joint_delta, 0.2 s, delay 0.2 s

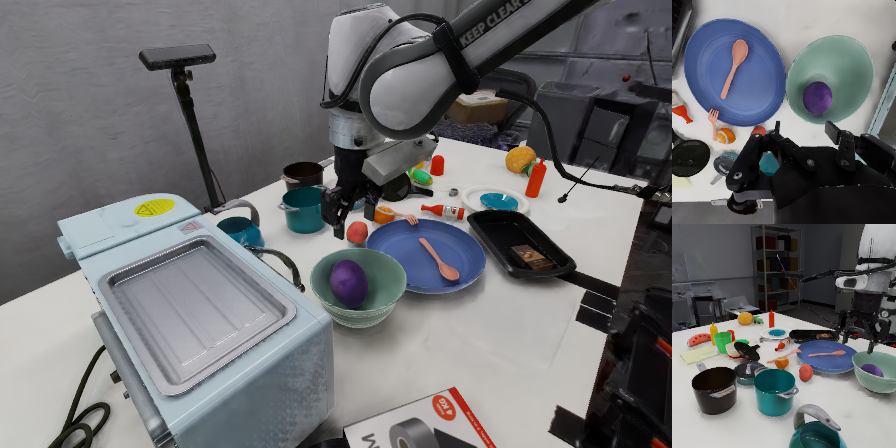R joints 6 28 8 -100 -8 129 22, 653 148 139, 3 -2 -100, 6 100 -2, 78. Camera 311 572 492, 57 -62 -54, -75 -66 -2

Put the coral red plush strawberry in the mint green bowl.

R457559508600514442373501
